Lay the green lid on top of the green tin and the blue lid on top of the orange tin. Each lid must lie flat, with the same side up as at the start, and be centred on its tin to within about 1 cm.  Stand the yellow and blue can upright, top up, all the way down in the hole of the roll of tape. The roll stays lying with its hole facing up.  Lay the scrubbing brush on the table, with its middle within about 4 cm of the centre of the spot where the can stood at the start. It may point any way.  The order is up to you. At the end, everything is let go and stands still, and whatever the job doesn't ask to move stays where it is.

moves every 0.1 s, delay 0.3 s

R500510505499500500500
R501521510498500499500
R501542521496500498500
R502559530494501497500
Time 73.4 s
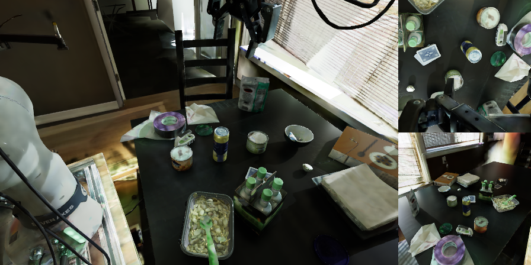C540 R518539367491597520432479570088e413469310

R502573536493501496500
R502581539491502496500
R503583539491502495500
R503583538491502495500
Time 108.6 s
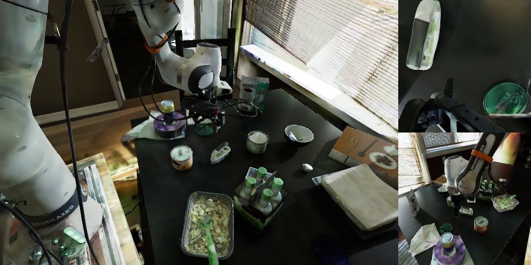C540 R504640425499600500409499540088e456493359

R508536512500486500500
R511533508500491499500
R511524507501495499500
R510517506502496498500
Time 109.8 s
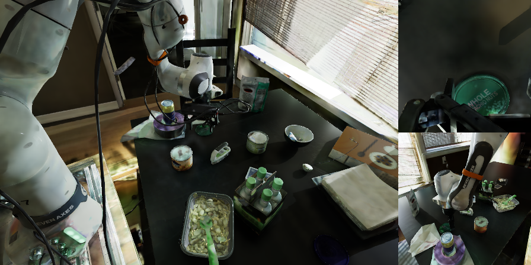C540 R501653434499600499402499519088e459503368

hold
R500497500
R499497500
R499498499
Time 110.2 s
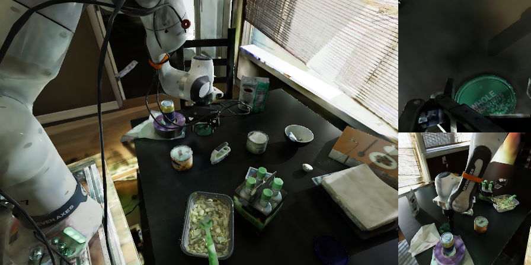C540 R502655434500600500402500518088e460505368

R499498499
R498498499
R498498499
R498498499
R498498499
R498498499
R498498499
R498498499
R498498499
R498499498
R498499498
R498500498
R498500498
hold
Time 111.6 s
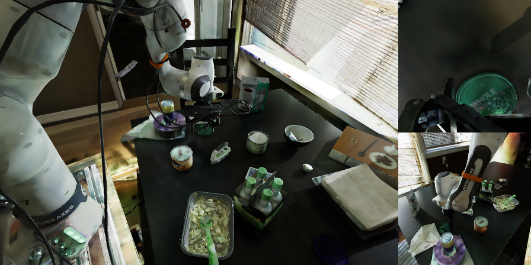C540 R503655435500600500402500518088e460504368

hold
hold
hold
R500502501
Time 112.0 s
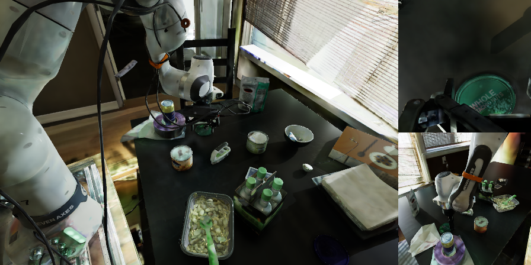C540 R502655434500600500402500518088e460504368

R500506502
R500507502
R500510503
R500512504
R501513504
R502516504
R503517505
R504516506
R505516507
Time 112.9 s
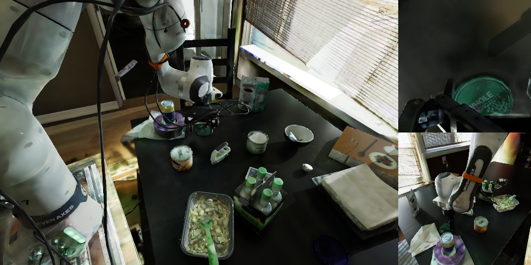C540 R501656434500600499402500518088e460505368

R506515508
R507516509
R508516509
R508517509
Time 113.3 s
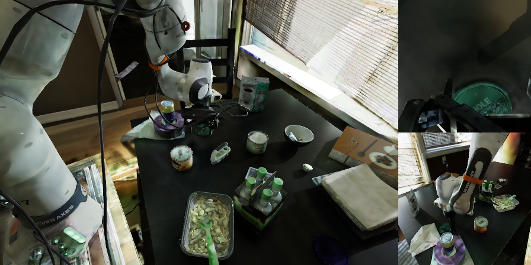C540 R500657433499600498402499517088e460505369

R509517509
R509517509
R509517509
R509517509
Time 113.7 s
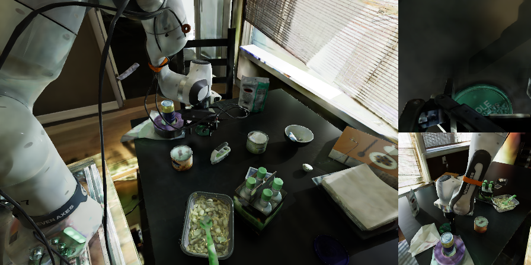C540 R500659433498600499402499517088e461507369

R509517508
R509517508
R509517508
R509517508
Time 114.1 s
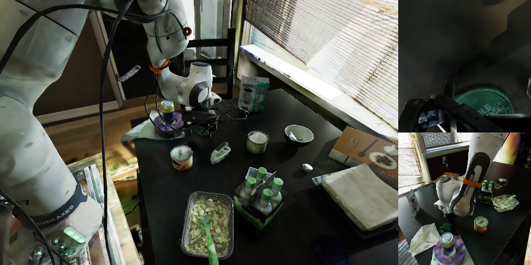C540 R500661433498600499402499517088e461508370

R509517508
R509519508
R509521508
R500500500500500500500
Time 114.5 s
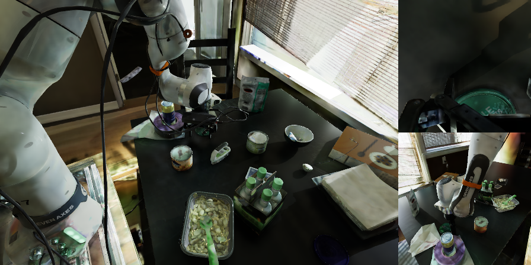C540 R500662434499600499402499517088e462509370

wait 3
R503500503
R505501505
R508501508
R510501510501500499500
R510502512
R510503512
R509504513
R508505514
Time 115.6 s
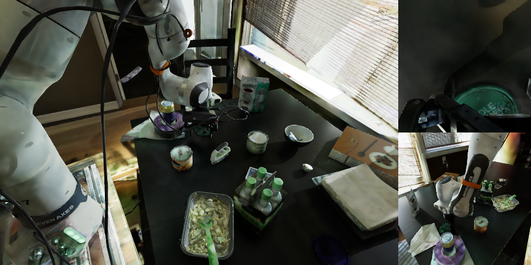C540 R501661435499600500402499517088e462509371

R506506512
R505508510
R504509508
R504510507
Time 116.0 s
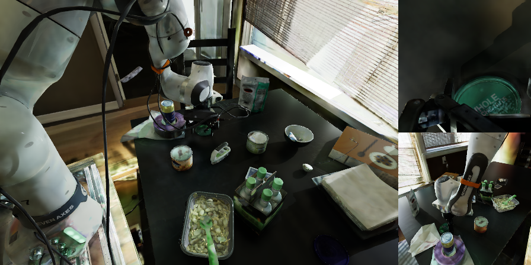C540 R502660437500600500402500517088e462509371

R504510506
R504510506
R504509506
R503506505
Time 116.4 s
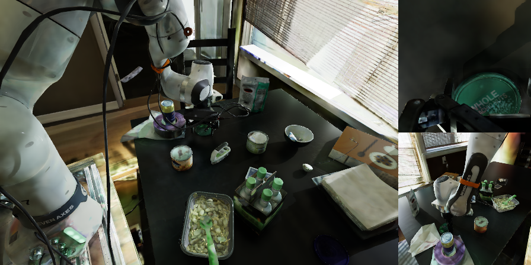C540 R502660437500600500401500517088e462510371

R502503503
hold
hold
R498500499
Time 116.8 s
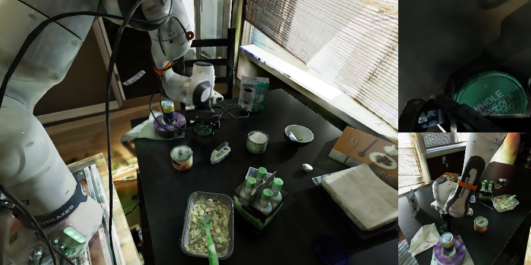C540 R503662439500600500402500517088e462512372

R498500498
R498500498500501500469
R498500498500501500469
R498501498500500500472
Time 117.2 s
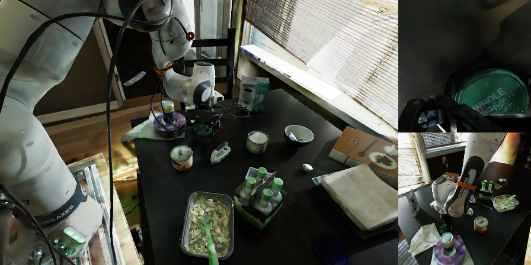C540 R504662439500600500402500517088e462512372

R498502497500501500474
R499491497500503500474
R499480497500505500474
R511463490500515500490
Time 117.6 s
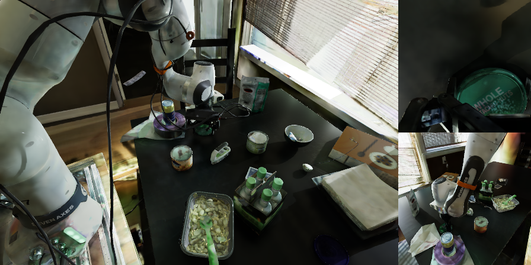C540 R504662439500600500402500517084e462511372

R523447483499524500490
R542439471499528500490
R556437460499529500490
R566445452500527500490
R571453449500525500490
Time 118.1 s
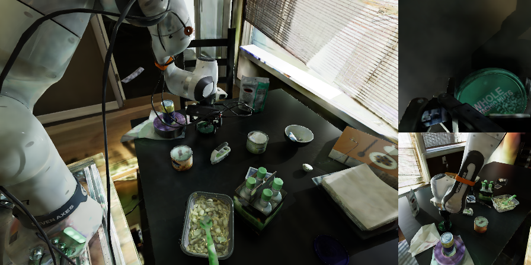C540 R509654438499600499406500534084e462508369

R573461450500523500490
R573466453501522500490
R568473459501524500490
R564479463501525500490
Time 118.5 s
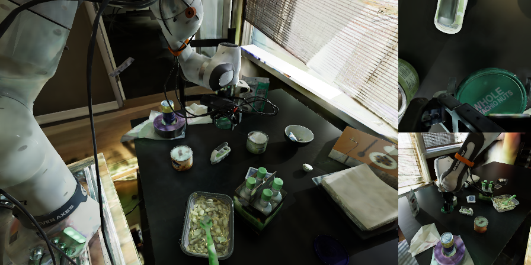C540 R531640424500600499417500556084e464501362

R548490474500525500490
R535501484500524500490
R520512494500518500490
R510518500501512500490
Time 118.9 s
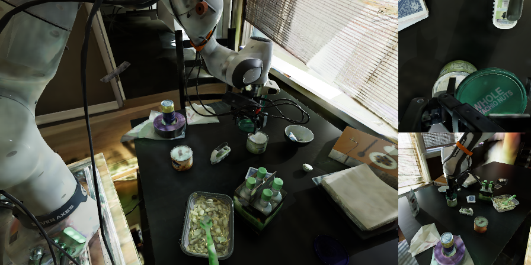C540 R550633411500600499432500573084e468502357

R506514502501507500490
R506508502501505499490
R508501502501503499490
R508497502501503498490
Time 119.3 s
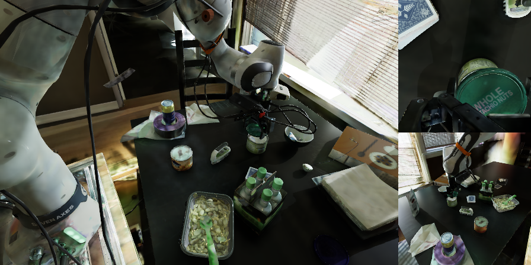C540 R553636409499600499442500581084e470504357

R507496502501502498490
R506497501
R505498500
R504499500
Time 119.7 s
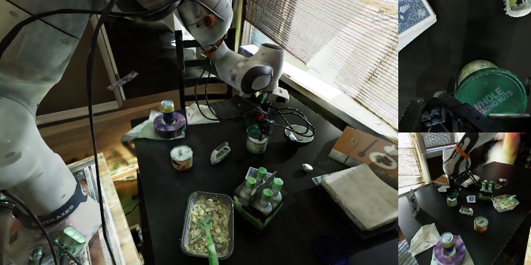C540 R554638409498600499443500582084e471506358

R503500500
R501500500
hold
hold
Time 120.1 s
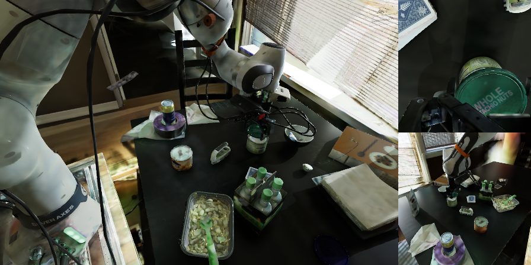C540 R555637409499600499444500583084e471506358

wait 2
R500503501
R501505502
R501505503
R503507504
R504507506
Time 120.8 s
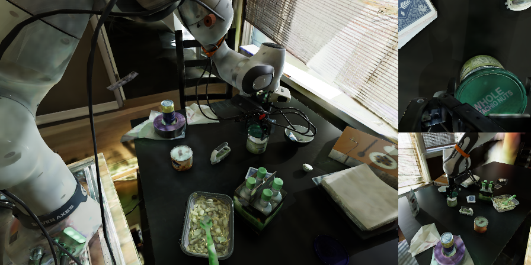C540 R555638409500600499445500583084e471506358

R505506506
R505507506
R504508505
R504508504
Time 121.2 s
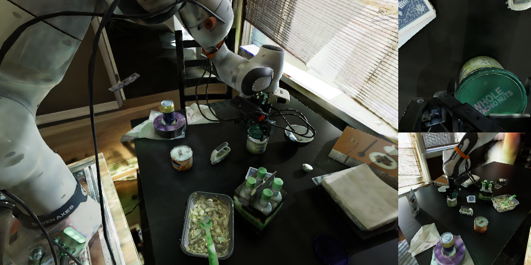C540 R555640410500600499444500583084e472507358

R503509503
R503509503
R502507503
R502504503
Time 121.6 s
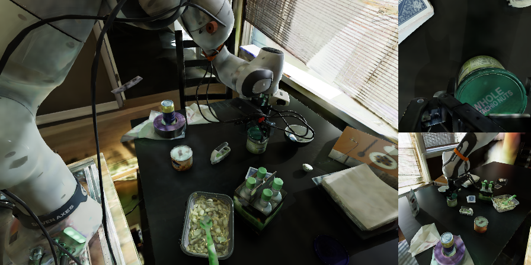C540 R555642410500600499444500583084e473509359

R502501503
R502499503
R502499503
R502500502
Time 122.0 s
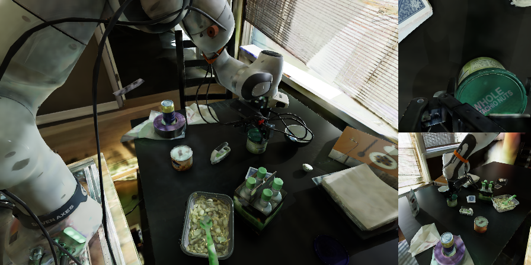C540 R556644410500600499444501583084e473510359

R501500501
R500501501
hold
hold
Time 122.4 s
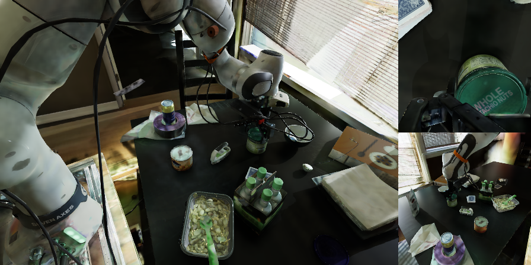C540 R556644411500600500444500583084e473511360

hold
R498499499
R498499499
R499501500
